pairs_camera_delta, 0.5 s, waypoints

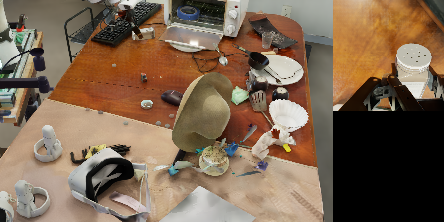R -128 -367 1952, 41 63 66, -25 -62 75, 42. Camera 1009, 0 -76 -65

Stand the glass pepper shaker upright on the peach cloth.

position x=-11 y=-52 z=-53 rotation rx=-2.2 ry=-2.2 rz=+1.9 grip=-40
